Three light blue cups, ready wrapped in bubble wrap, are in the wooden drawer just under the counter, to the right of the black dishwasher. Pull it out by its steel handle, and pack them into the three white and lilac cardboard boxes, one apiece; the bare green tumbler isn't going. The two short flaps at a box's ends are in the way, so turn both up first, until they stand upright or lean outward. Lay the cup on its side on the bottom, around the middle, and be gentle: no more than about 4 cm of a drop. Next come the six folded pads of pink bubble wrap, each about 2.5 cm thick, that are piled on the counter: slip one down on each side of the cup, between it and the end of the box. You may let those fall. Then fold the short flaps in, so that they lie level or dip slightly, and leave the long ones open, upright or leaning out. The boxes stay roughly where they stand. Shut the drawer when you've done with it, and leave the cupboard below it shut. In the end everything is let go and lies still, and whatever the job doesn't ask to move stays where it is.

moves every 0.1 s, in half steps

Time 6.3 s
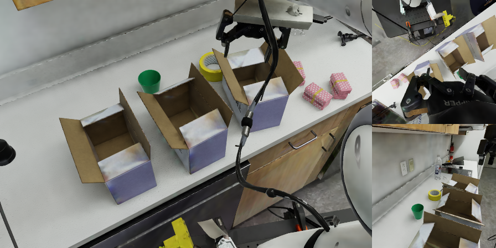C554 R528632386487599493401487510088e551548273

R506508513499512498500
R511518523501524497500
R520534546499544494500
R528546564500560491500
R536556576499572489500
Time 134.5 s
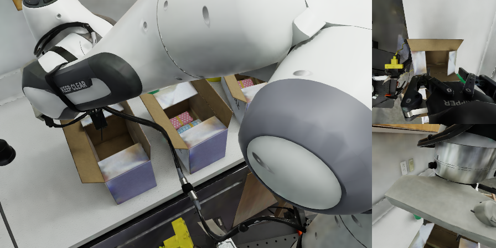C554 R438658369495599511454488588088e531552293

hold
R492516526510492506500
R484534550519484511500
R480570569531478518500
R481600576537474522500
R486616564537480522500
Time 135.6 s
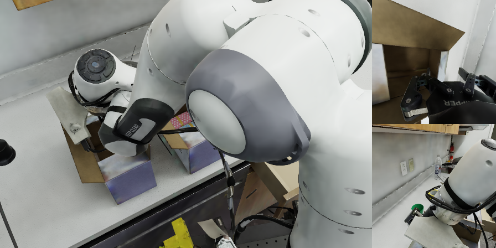C554 R431681388473588538449453572088e522560307

R488494512
R492492506
R492480515
R489468528
R486458540499500498500
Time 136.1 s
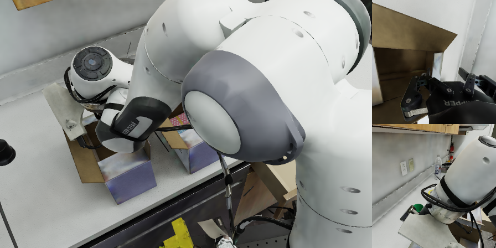C554 R428678391471587540450451571088e521560308

R485454547496500495500
R481462553495500494500
R476472556494498492500
R471494556491498491500
R469512557491496491500
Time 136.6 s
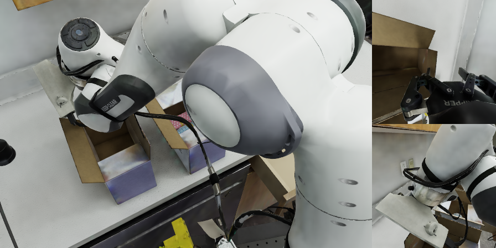C554 R424671401473588539450452572088e521561310

R483494526487496491500
R498472496483496488500
R532456441474500482500
R558446395465502477500
R585460353458506473500
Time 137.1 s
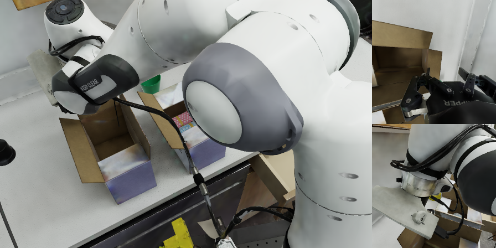C554 R425668399480593530449464578088e521562311

R605476330458506471500
R614510317461508474500
R617536314463508478500
R612562321460510477500
R605576330458512476500
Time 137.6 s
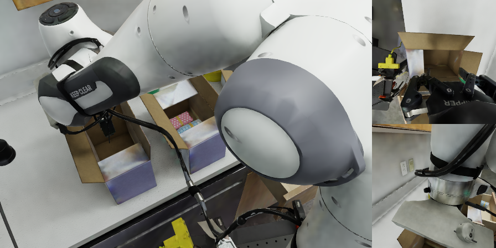C554 R441672369498600505451494587088e527555300

R582578366449510471500
R561576400438508467500
R541554427428504466500
R520540448422502466500
R508520461420500467500
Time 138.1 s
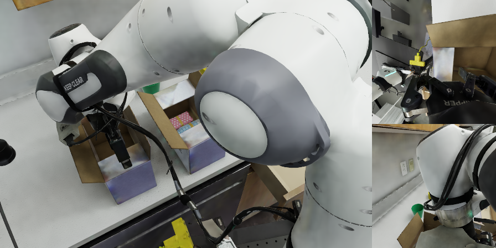C554 R454683351520593469460537584088e522560308

R503504465418500468500
R496496469430498474500
R492490473440498482500
R487490482458498491500
R487486486472498498500
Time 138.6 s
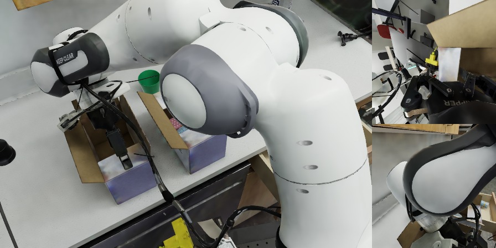C554 R456685347533574442469567567088e513574323

R487484491483498501500
R490480489486498504500
R497460479494498507500
R501442471501498511500
R510434464514498515500
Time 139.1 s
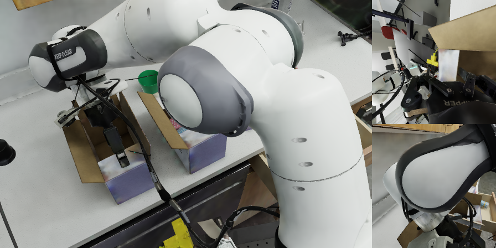C554 R454683347533572439469569565088e513576324

R520430453525498519500
R529442444537498522500
R537456438543498526500
R545472432546498527500
R551484429548498526500
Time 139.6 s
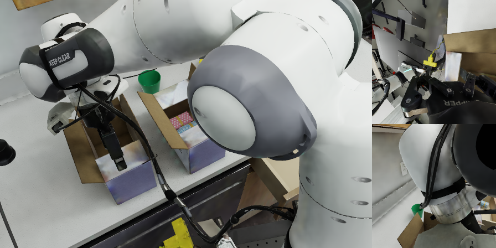C554 R453674342523588458460548578088e523560306

R555498429548498526500
R556506431550500525500
R555512438547502524500
R553516444544502523500
R546510458530504517500
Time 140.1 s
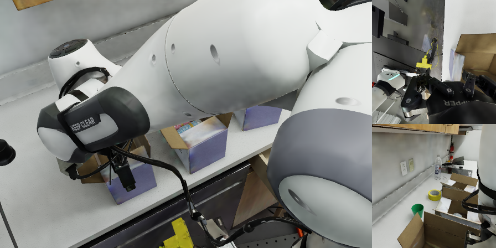C554 R458676334510598483453519586088e535550285

R539504470519504511500
R529500482510504506500
R520500491507504506500
R514502491504504505500
R511502490
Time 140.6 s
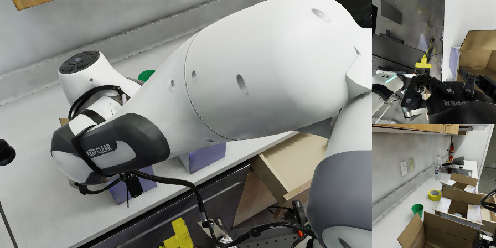C554 R461676332507599489454513588088e539549279

R511500490
R508498494
R505498496
hold
hold
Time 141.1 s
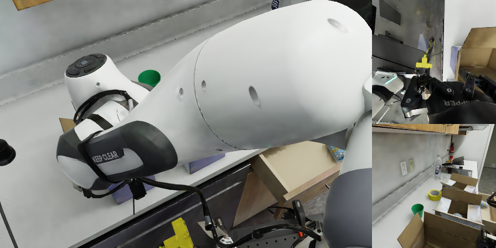C554 R462676331506599490455511588088e541548276

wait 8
R495470504
R493440508
R521402525499494498500
R556372542499486498500
R612394564501476497491
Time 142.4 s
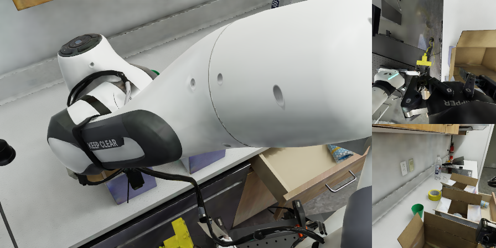C554 R462668333505599490453511588088e543548274

R657428578504466498491
R688466583506460495493
R703490578506456495500
R707498572506454495500
R704498569506454495500
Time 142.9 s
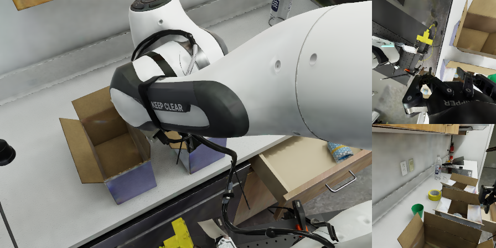C554 R494659351508600495434509575079e554549264

R698498572507454497500
R694498574510454498500
R692504573510454498500
R691510571510454498500
R689522567507454497500
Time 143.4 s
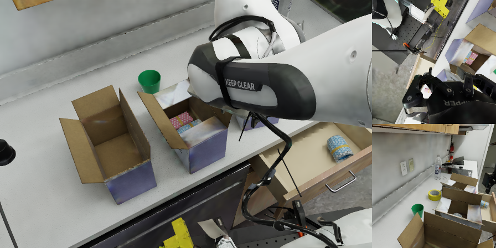C554 R526660365509600501419507559079e559550260

R688530565507454497500
R687544562507454497500
R687554562506456495500
R685570558504456494500
R682580557504456494500
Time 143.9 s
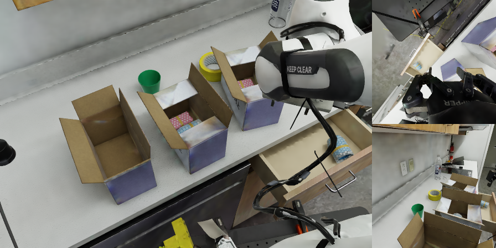C554 R559666377507599509407503538079e561549264

R681590555503458492500
R683594555502458490500
R684596556500458491500
R680594558500460491500
R637570550499470489500
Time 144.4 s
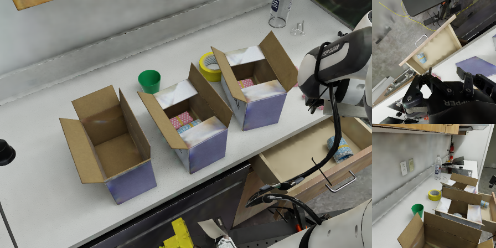C554 R593684385503599516401501515079e560550287

R629568552498470487500
R591552543497474488500
R613562546500470491500
R594548535498476492500
R612578535501472493500
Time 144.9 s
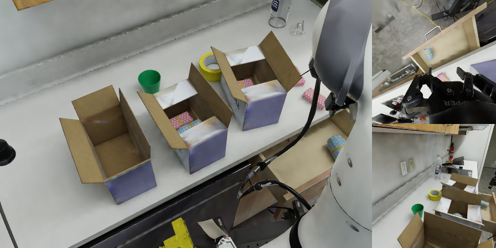C554 R609694392504598517400504502079e557556309

R620608538501466493500
R608646537502462495500
R595678532501460493500
R563670525502466495500
R538650524502470495500
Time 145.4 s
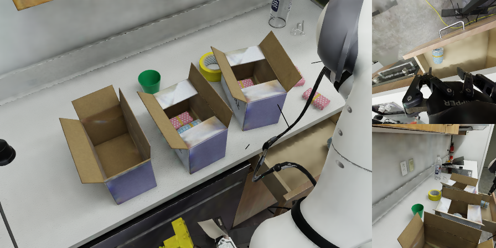C554 R623718394502598519401506484079e567569328

R523594525503480496500
R517544525503486496500
R516510524504490498500
R514494520504492498500
R513492514504492498500
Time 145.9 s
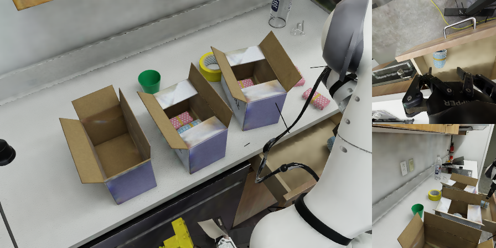C554 R625727396502598519402506479079e572577334

R511496508504494498500
R509498505
R505500502
hold
hold
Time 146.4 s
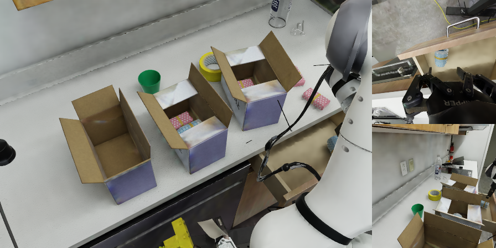C554 R626727397502598521403507477079e573577334

hold
hold
hold
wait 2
R501530502497502499500
R502558504
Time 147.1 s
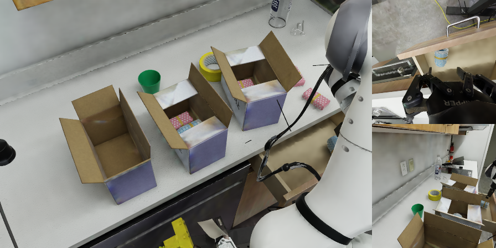C554 R626727397502598521403507477079e573577334

R502598508496504500500
R506628513496506500500
R511632515
R514626515
R517602516
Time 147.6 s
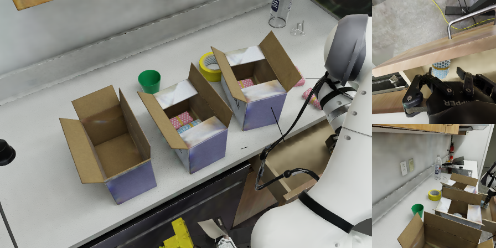C554 R625748397503598518402506480079e579591342

R517582516
R515548517
R510524515
R507508514
R503500512
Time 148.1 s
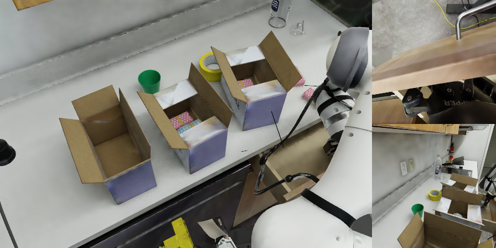C554 R626756398503598518402506480079e583599344

R502498510502498499460
R503500505502498499460
R502500504500500500460
R503502501500500500460
R502502499500500500460
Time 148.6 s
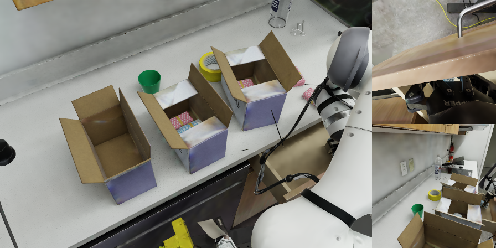C554 R626756399503598519402507480064e583599344

R502502499500500500460
R502502499500500500460
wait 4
R497474499
R496444497
R492390497
R487336495
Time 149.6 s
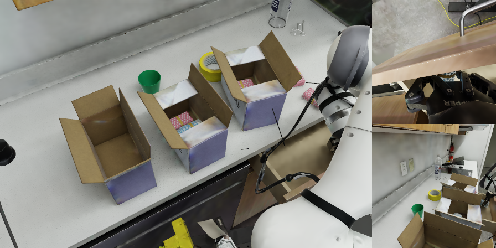C554 R628754400504598520402508480064e583598344

R464296486497502504490
R441274475496506506490
R405280450495514509490
R377296428493522512490
R349322406491530513490
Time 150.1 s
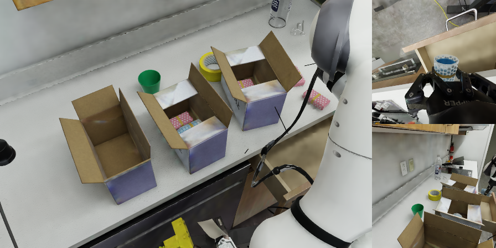C554 R623717402507598520402510484064e566573331

R332342394490536516490
R321356388491540518490
R327370392493540519490
R357402404495532518490
R362406406496532520490
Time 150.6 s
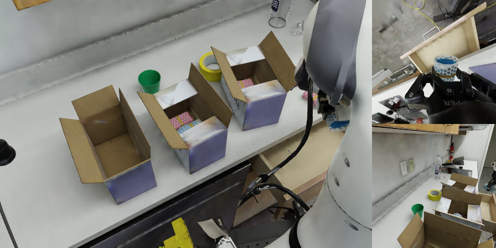C554 R600694391508599514400508503064e555554305

R395432419497524517490
R385416417496528515490
R368400412496534515490
R347382407494538516490
R334374406496540515490
